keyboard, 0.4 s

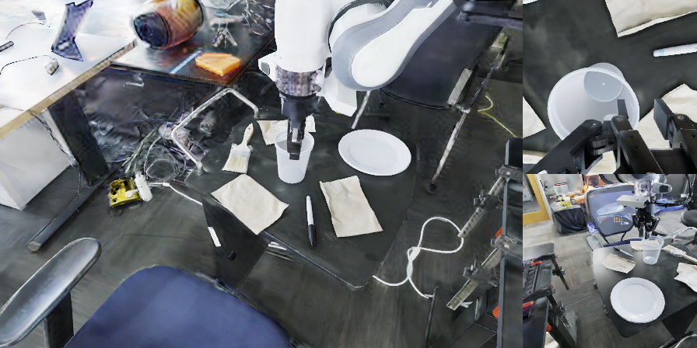R 74 475 565, 4 100 8, -16 8 -98, 32. Camera 599, 0 70 72, 100 0 0

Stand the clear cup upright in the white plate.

> f10 w1
